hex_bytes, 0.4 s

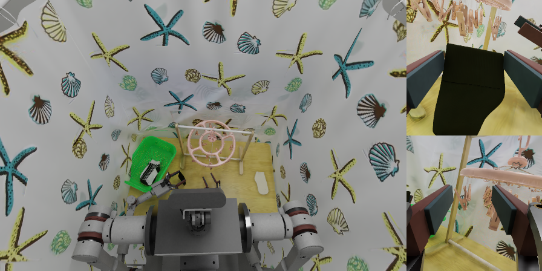R 35 1222 427, -45 -36 82, 89 -25 38, 47. L -125 1260 444, 83 7 55, 55 -11 -83, 66. Camera 1450, 1 86 51, 100 -1 0

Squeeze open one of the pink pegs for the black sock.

7736F4B357297AC6EE696800800800800800800391
